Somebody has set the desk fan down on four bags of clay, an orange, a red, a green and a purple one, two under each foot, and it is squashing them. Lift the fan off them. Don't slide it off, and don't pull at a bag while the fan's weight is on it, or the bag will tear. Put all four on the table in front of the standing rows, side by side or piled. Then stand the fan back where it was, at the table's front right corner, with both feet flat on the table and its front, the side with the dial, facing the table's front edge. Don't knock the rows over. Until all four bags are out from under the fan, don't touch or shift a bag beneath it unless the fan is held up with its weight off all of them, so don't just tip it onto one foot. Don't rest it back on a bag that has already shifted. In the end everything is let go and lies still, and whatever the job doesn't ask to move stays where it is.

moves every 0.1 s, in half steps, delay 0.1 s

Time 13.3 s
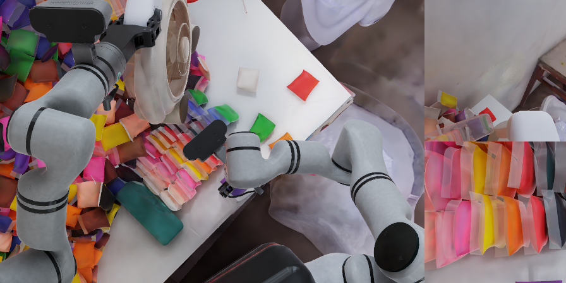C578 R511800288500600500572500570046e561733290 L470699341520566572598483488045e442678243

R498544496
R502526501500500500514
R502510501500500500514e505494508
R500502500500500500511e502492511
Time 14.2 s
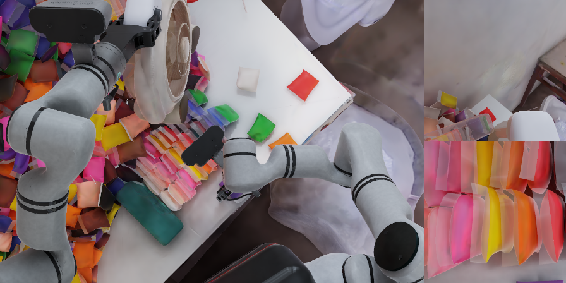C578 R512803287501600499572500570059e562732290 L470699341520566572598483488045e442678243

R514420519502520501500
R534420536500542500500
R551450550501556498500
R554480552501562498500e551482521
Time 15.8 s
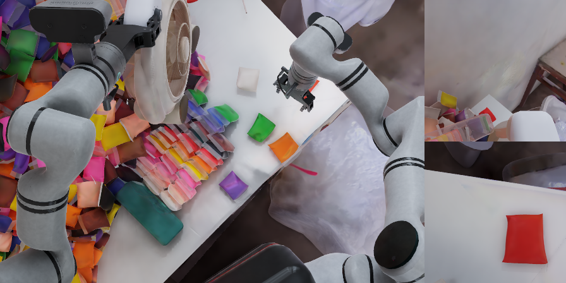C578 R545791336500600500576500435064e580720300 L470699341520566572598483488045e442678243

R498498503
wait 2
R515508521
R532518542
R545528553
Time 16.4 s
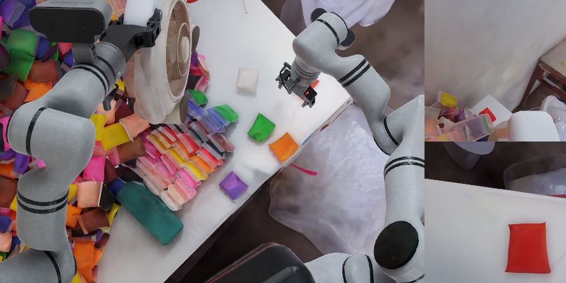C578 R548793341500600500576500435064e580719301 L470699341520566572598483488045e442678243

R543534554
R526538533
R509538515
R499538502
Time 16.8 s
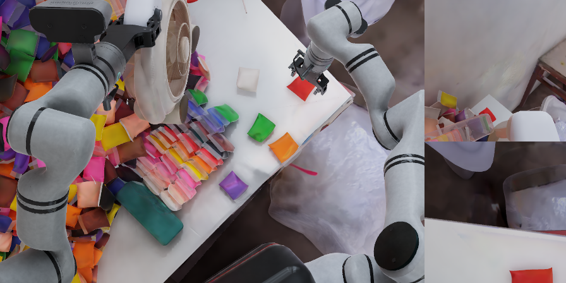C578 R554801348500600501575500434064e579717302 L470699341520566572598483488045e442678243

R500538500
R498524499498500499474
R498510499498500499474
R497500501500498500483
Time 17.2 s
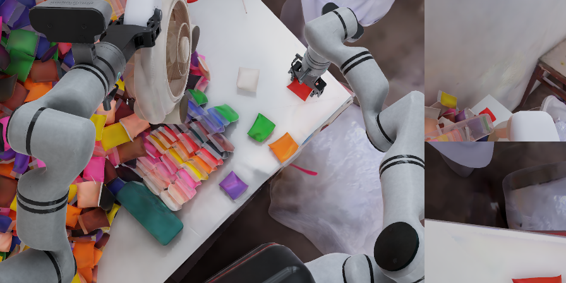C578 R554805349500600500575500434046e577718302 L470699341520566572598483488045e442678243

R501500498500498500492
R501500498500500500493
R504502498500500500493
hold
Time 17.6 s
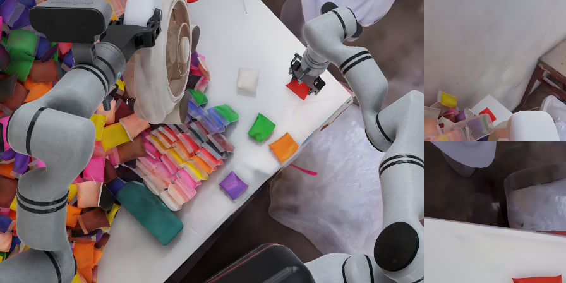C578 R554805349500600500576500435045e577718302 L470699341520566572598483488045e442678243

R501468498
R499434497500500500504
R479432463500478500500
R461450420500458500500
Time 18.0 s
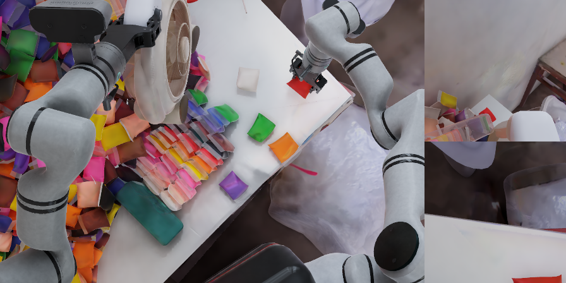C578 R553797347500600500578500437045e579717302 L470699341520566572598483488045e442678243

R447480387498446499490
R444498380498442499504
R438504379499440502500
R439502382499440502500
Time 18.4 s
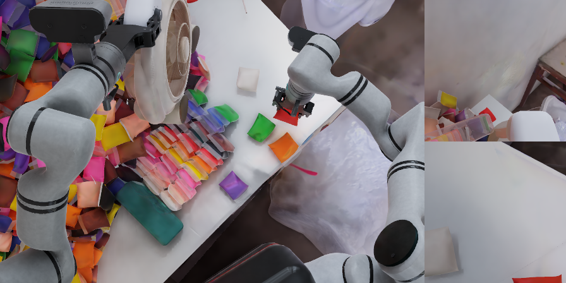C578 R542793326500600501596500471045e582723297 L470699341520566572598483488045e442678243

R432502384497440501500
R421502390499440502500
R407502397501440503500
R404502402500440500500
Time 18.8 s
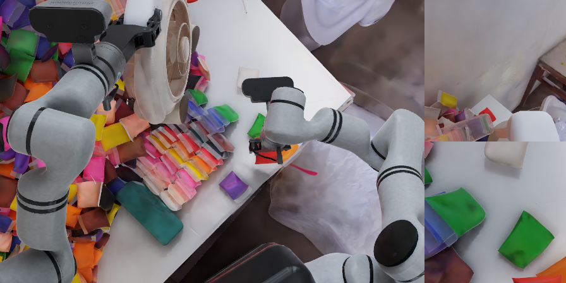C578 R526794301501600500598500518045e573728294 L470699341520566572598483488045e442678243

R399500406500440500500
R399500406501438503500
R403504411501442503500
R408508414499446502500
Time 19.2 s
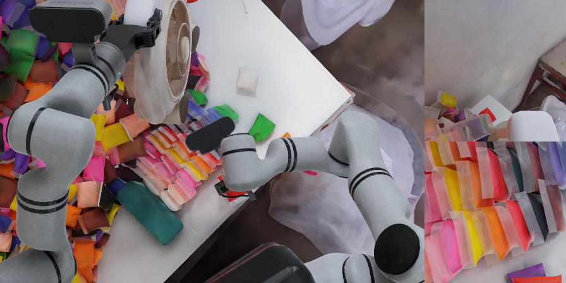C578 R507795283501600500582499557045e556729292 L470699341520566572598483488045e442678243

R437526443499466502500
R467542469499484502500e480496494
R491548492e501498503
R494544498
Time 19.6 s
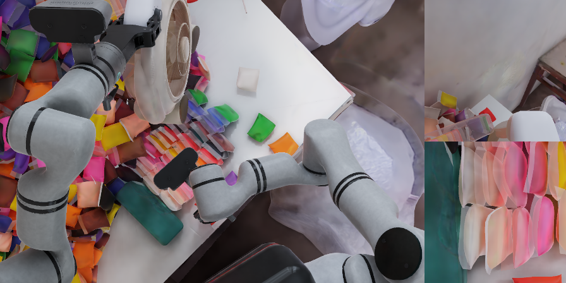C578 R499802274501600500571500570045e547728290 L470699341520566572598483488045e442678243

R499526502501500503520
R499510497499500502520
R497500498500500500514e499492509
Re497490508
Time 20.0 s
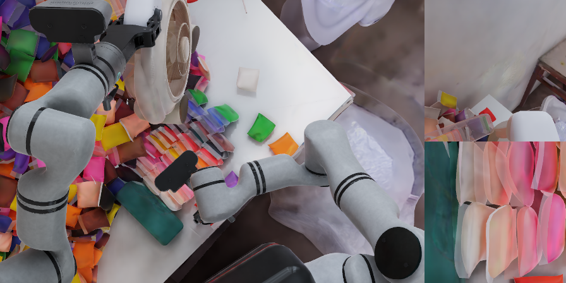C578 R499806275500600500572500570063e548729290 L470699341520566572598483488045e442678243

hold
hold
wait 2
R500470500
R500442500
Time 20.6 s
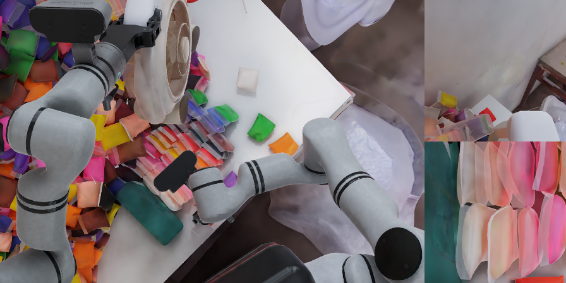C578 R498804275501600500572500570064e548727291 L470699341520566572598483488045e442678243

R525422514502502501500
R552416527
R587452547501506498500
R607488555500510500500
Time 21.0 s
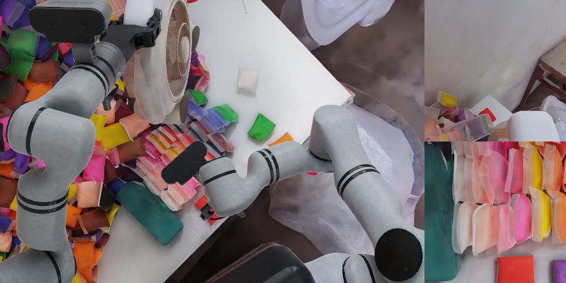C578 R507789279499600500572501569064e555723296 L470699341520566572598483488045e442678243

R622506558499512497500
R621506557499512497500
R617506554501512498500
R619506556501512498500
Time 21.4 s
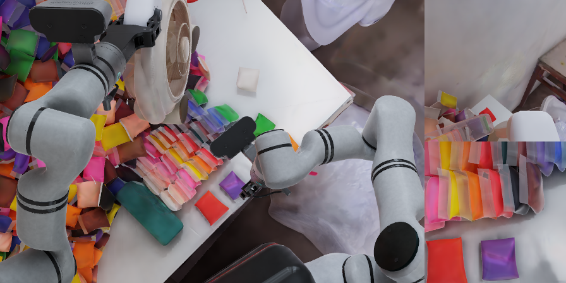C578 R527790288500600500576500565064e576722299 L470699341520566572598483488045e442678243

R606506550500510500500
R595506545501510498500
R565504528499508497500
R541502514
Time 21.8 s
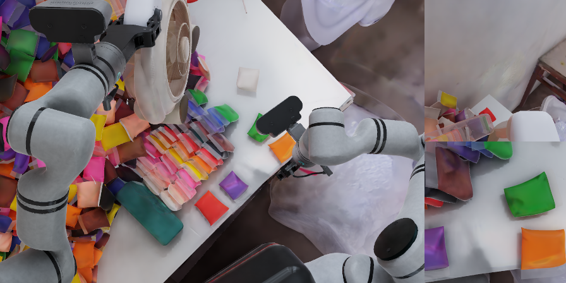C578 R548791298501600500580499560064e598718295 L470699341520566572598483488045e442678243

R516500505
R506500502
hold
hold
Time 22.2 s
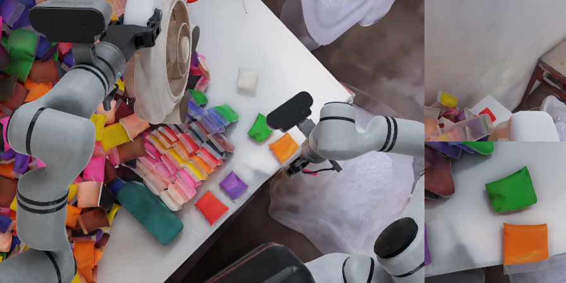C578 R550791299501600500580499559064e600717294 L470699341520566572598483488045e442678243

R481510521
R466520542
R454530553501498503500
R455538552
R469540533
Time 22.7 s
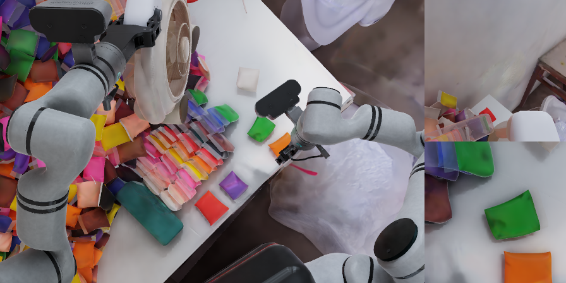C578 R543797309500600500580500560064e595718296 L470699341520566572598483488045e442678243

R482538512
R496538500
R498538499
R501524498500500500481
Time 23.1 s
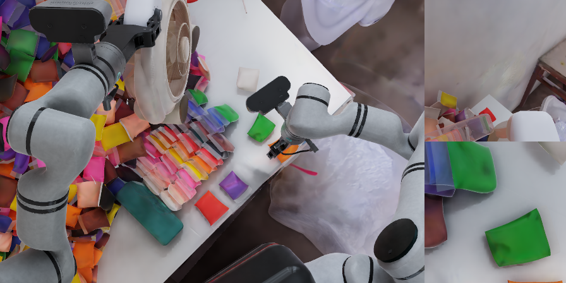C578 R542804310500600500580500560064e592721296 L470699341520566572598483488045e442678243

R498510499500500500481
R498502499500500500487
R498502499500500500493
R498502499500498500494
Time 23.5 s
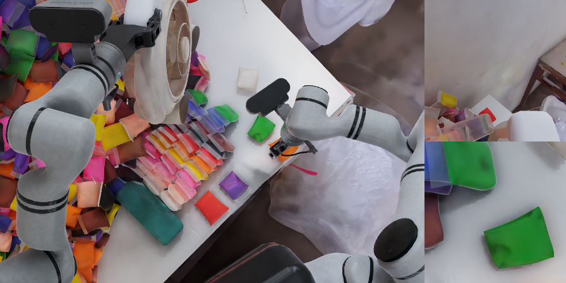C578 R541805310500600500580500560052e592721295 L470699341520566572598483488045e442678243

R498502499500498500494
R498470499
R499438497
R466430478500498500490
R439444451501494498490
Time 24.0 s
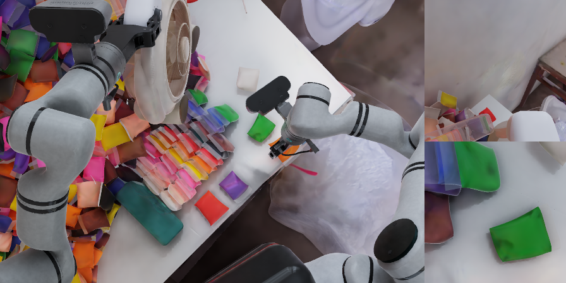C578 R540797309501600500581500559052e588720297 L470699341520566572598483488045e442678243

R406470427500488500504
R402492420500488500500
R395500415501488503490e387536487
R395500415501488503490e385532475
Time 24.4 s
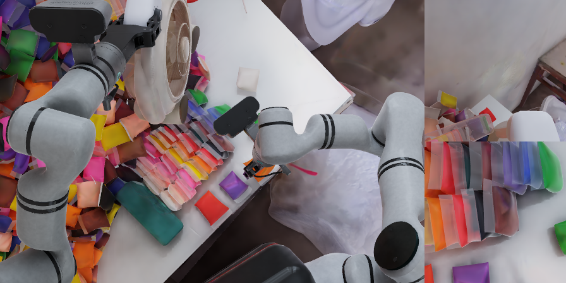C578 R521793294500600500577500564052e571722299 L470699341520566572598483488045e442678243

R396502414500488500504
R398500415500488500500
R419512433500490500490
R442526450500492500490
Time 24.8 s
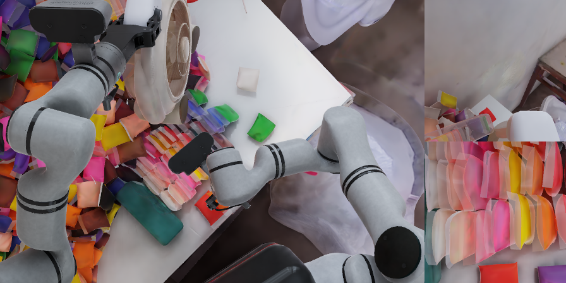C578 R502795278500600500573500569052e552726294 L470699341520566572598483488045e442678243

R472538477500496500504
R488540490
R502526501500502500514
R501510498500500500513e502488511
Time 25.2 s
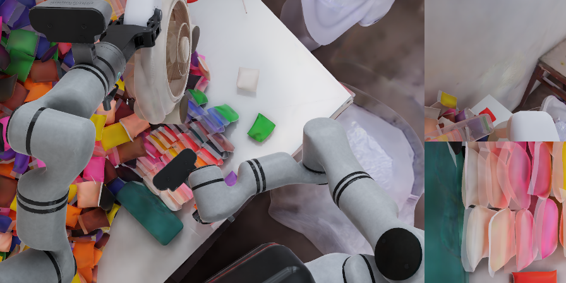C578 R498802275500600500572500570054e547727291 L470699341520566572598483488045e442678243

R500502500500500500510e499484513
R498498506
R500498504
hold
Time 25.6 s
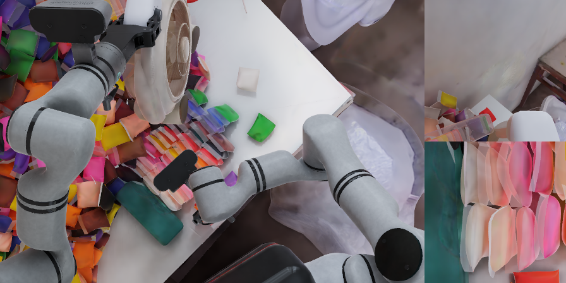C578 R498802275500600500572500570064e547726292 L470699341520566572598483488045e442678243

hold
hold
R500468500
R500436500
R520430525500524500500
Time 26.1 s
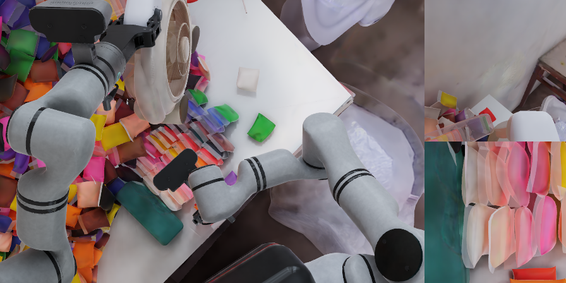C578 R498796274500600500572500570064e548725293 L470699341520566572598483488045e442678243

R546440547500550500500
R564468563501562498500
R567490562501566498500
R566502564501568498500
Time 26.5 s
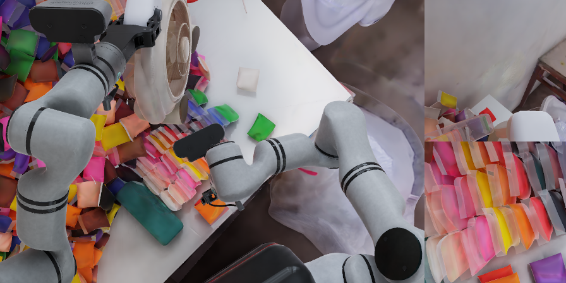C578 R508788285500600500594500535064e556723297 L470699341520566572598483488045e442678243

R563502565500568500500e573496516
R556504565500568500500e567490515
R547504567500566500500
R530508565500566500495
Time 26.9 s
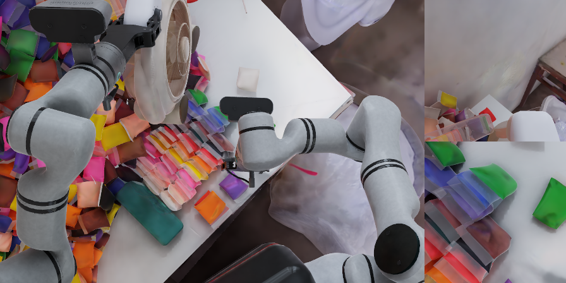C578 R518788296500600500600500493064e566723299 L470699341520566572598483488045e442678243

R517512566500568500495
R504514560500562500500
R501514553498554499500
R496508528500530500500
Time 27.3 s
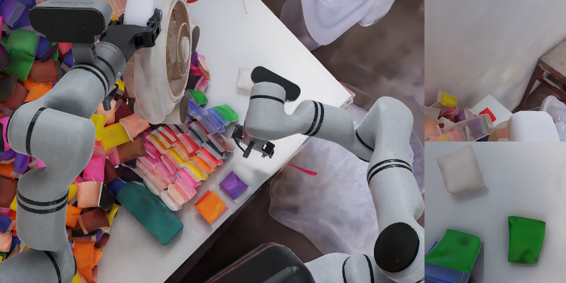C578 R521790310500600500583499445060e570723299 L470699341520566572598483488045e442678243

R495502508500508500500
R497500498
hold
hold
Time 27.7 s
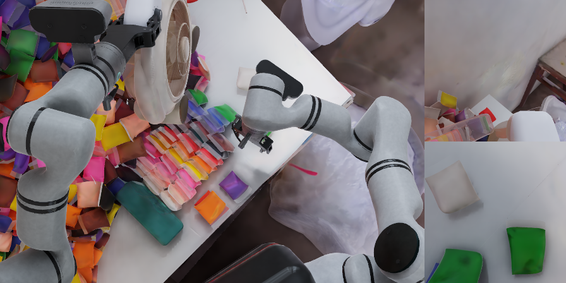C578 R521791311500600500581500442060e569723299 L470699341520566572598483488045e442678243

hold
R513510520
R529522540
R541536550
R539544549
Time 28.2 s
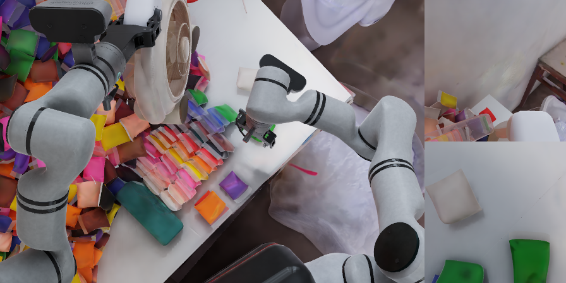C578 R525795317500600500582500443060e572723299 L470699341520566572598483488045e442678243

R525544531
R513540513
R503538502
R503538499
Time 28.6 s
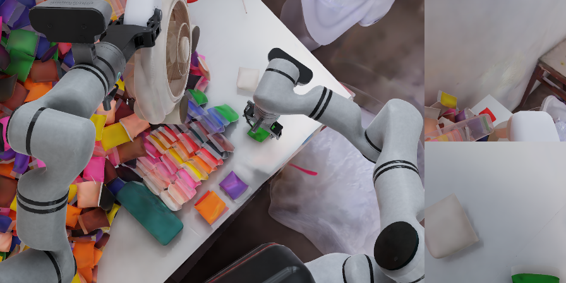C578 R528802321500600500582500442060e574724298 L470699341520566572598483488045e442678243

R503524499500502500475
R501510498500502500475
R503502499500502500484
R503502499500500500490
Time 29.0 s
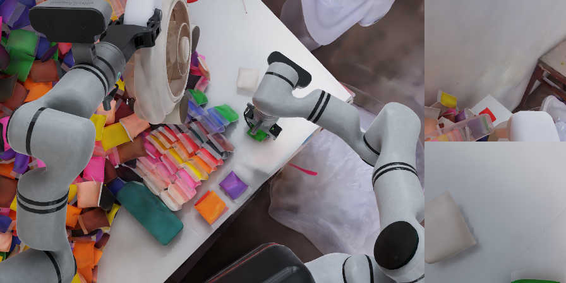C578 R528805321500600500581500442046e574725297 L470699341520566572598483488045e442678243

R503502499500500500490
R503502499500500500490
R503468499
R503436499
R510430478501472498490
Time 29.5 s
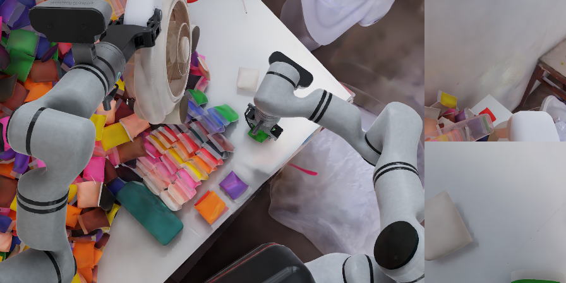C578 R528800320500600499581500441046e576724298 L470699341520566572598483488045e442678243

R517442452503446499490
R514472435500436500490
R509494439498434499490
R487502439498434499490
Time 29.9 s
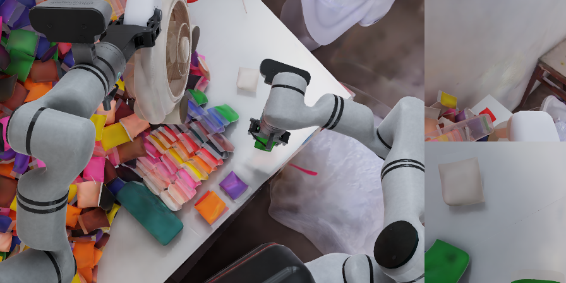C578 R529793309500600500598500481046e578722299 L470699341520566572598483488045e442678243

R472502444500434500490e476510496
R453500443502432501490e458510499
R446502444502432501490
R441502448500430500490
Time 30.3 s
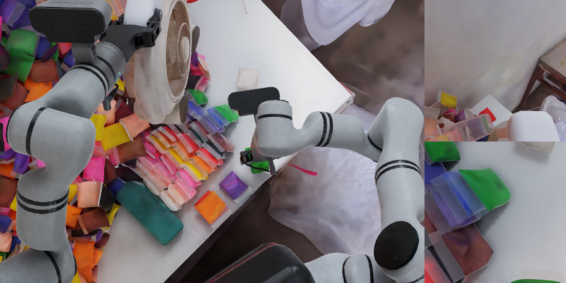C578 R523793298500600500596500530046e573723299 L470699341520566572598483488045e442678243

R441500448499432502490
R447512454499442502490
R455526459500450500490
R474536478502472501490
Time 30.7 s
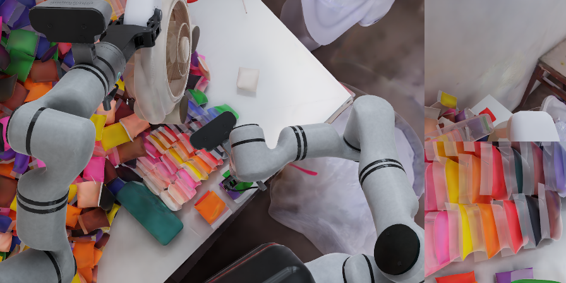C578 R514796289501600499577500564046e564723299 L470699341520566572598483488045e442678243

R487540491501492503490
R500528500500500500514e504520486
R501512498500500500514e499512490
R498502499500500500511
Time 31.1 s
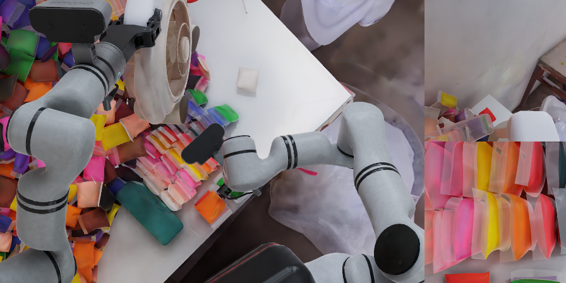C578 R511802287500600500572500570052e562725297 L470699341520566572598483488045e442678243

hold
hold
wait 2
R500468500
R502438501
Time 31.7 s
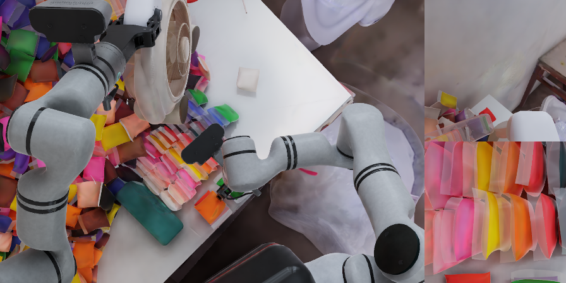C578 R511801287500600500572500570059e563725297 L470699341520566572598483488045e443678243

R541434510500504500500 L527502499500508500490
R586446515501508498500 L553506496500514500490
R622472522502512497500 L600510493500526500490
R630490524501514498500 L630510491500534500490
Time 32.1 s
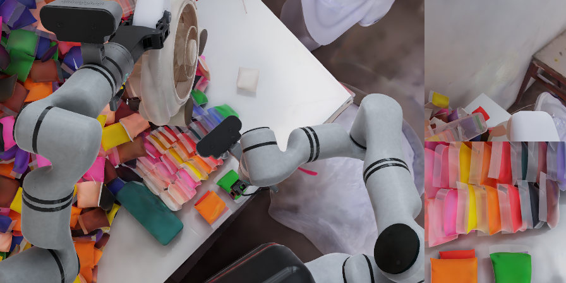C578 R524789289499600500574501567059e574721299 L478701340526567570597484480045e446678244

R637498524499516497500 L645512489499536497490
R636498522499516497500 L646514488499536497490
R635500520499516497500 L644516488500536500490
R636500519499516497500 L645514486500538500490
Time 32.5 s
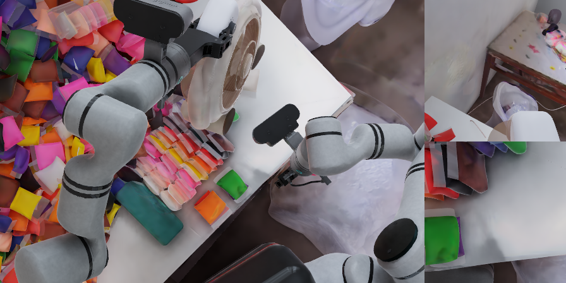C578 R549788293499600500580501560059e600717292 L506703339542567561588484456045e457678248

R636498519501516498500 L646516485499538497490
R637498517499516497500e607454400 L647520483499536497490
R617498511499514497500e577462411 L630548484499530497490
R592500505498514499500 L615570484500526496490
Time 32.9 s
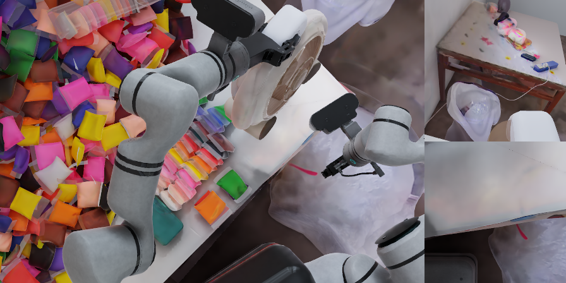C578 R574787297500600501584500554059e620709277 L533708337556566550575485436045e470677250

R558500502498510499500 L569596490499516494490
R539500502499506497500 L532608492499506494490e490590505
R514500500 L506606494
R507500500 L498602496498500496490
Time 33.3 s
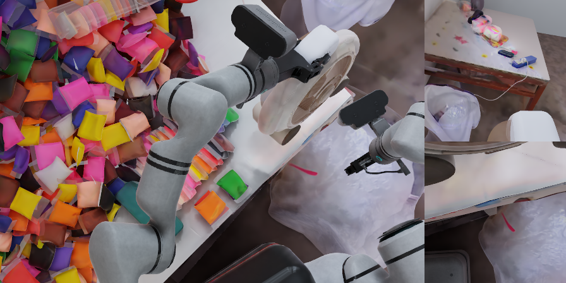C578 R582787298500600500586500550059e626705270 L541727336561564547570484430045e474688250

L503568495
L508538495
L508522495
L505522496
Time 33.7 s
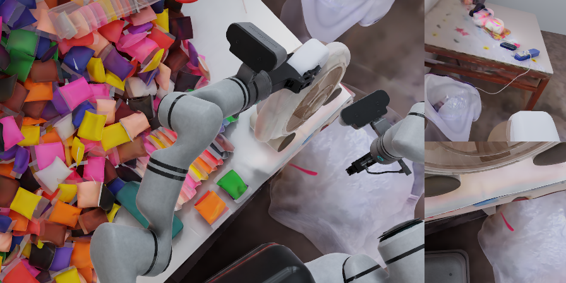C578 R582787298500600500586500550059e626705269 L541737336562563546570482431045e472697249

L503518495
L506510494
L506506494498502499520
L504506493498502499520
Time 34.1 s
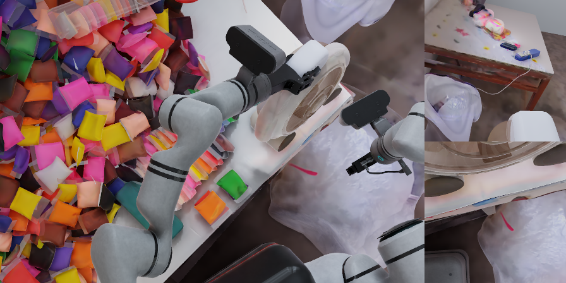C578 R582787298500600500587500550059e626705269 L541739336562563547570482431045e472698249

L504506493498500499517
L499520487495502504500
L497526486495502504500e494496501
L500516488
